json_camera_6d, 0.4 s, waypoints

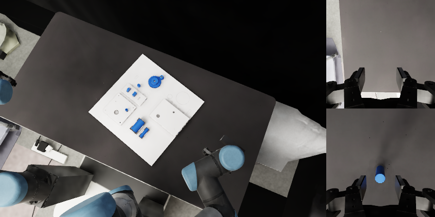R 209 218 1031, 0 24 97, 77 62 -16, 41. L -627 -109 1001, 0 24 97, 92 37 -9, 44. Camera 1130, 0 -24 -97
{"right": {"position": [0.209, 0.218, 1.031], "rotation": [0.643, -0.743, 0.188, 0.766, 0.624, -0.156], "gripper": 0.041}, "left": {"position": [-0.627, -0.109, 1.001], "rotation": [0.382, -0.896, 0.227, 0.924, 0.372, -0.089], "gripper": 0.044}}

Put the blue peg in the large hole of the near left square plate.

{"right": {"position": [0.209, 0.225, 1.060], "rotation": [0.642, -0.742, 0.191, 0.766, 0.623, -0.156], "gripper": 0.041}, "left": {"position": [-0.627, -0.109, 1.001], "rotation": [0.383, -0.896, 0.227, 0.924, 0.372, -0.089], "gripper": 0.044}}
